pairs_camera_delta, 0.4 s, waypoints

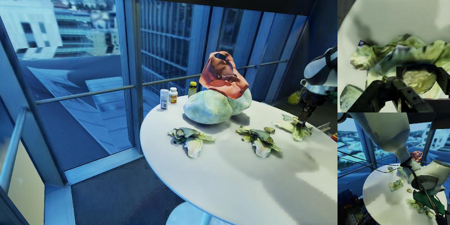R 636 54 787, -5 87 50, -77 28 -57, 54. Camera 444, 5 -87 -48

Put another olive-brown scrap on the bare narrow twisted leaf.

position x=+0 y=-3 z=-2 rotation rx=-0.7 ry=+1.6 rz=+0.5 grip=-1
